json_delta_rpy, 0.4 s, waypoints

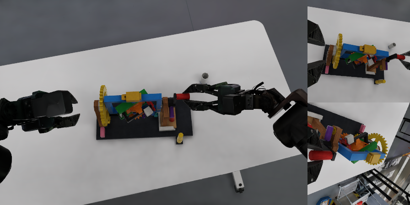R 499 -194 199, 40 76 -51, 86 -11 50, 19. L 472 127 316, 29 -45 -85, -95 -3 -31, 29. Camera 149 -28 1099, 36 -7 -93, -18 -98 0

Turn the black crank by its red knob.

{"right": {"position": {"x": 4.5, "y": -0.6, "z": -0.4}, "rotation": {"roll": 0.1, "pitch": 0.0, "yaw": -0.2}, "grip": 0.05}, "left": {"position": {"x": 0.1, "y": 0.0, "z": -0.3}, "grip": 0.31}}
